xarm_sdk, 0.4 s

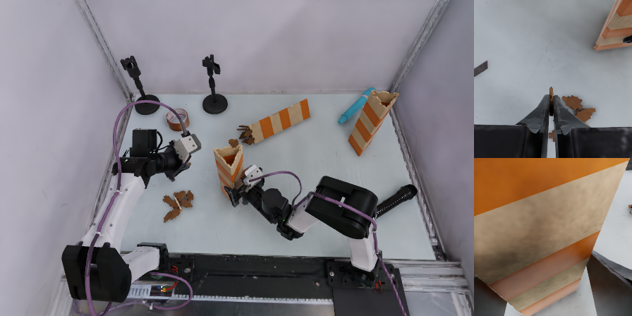R 272 80 94, 73 69 -4, 69 -73 1, 73. L 284 231 174, 53 -54 -65, -80 -57 -18, 2. Camera -184 21 963, 53 6 -85, 4 -100 -4
right.set_servo_cartesian([271.9, 80.3, 94.4, 170.1, -87.5, 53.3])
right.set_gripper_position(725)
left.set_servo_cartesian([283.5, 230.8, 174.3, -164.5, -47.5, -66.4])
left.set_gripper_position(19)

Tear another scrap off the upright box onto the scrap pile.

right.set_servo_cartesian([272.1, 75.4, 82.0, 165.9, -84.6, 57.5])
right.set_gripper_position(665)
left.set_servo_cartesian([249.6, 253.2, 70.2, -147.4, -41.2, -85.8])
left.set_gripper_position(0)
